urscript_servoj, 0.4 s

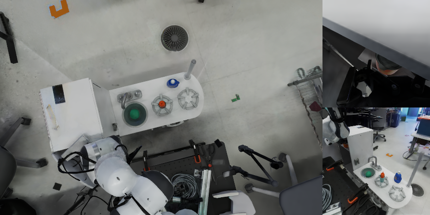R joints 20 54 21 -102 -155 156 -37, 523 466 247, 61 42 -68, 57 -82 0, 88. Camera 497 21 1503, 7 -1 -100, -19 -98 -1
servoj([0.3454, 0.9385, 0.3628, -1.7813, -2.7001, 2.7232, -0.6490])
rq_move(0)

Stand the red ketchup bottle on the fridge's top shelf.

servoj([0.2805, 0.7558, 0.4051, -2.0479, -2.7629, 2.6553, -0.5595])
rq_move(3)
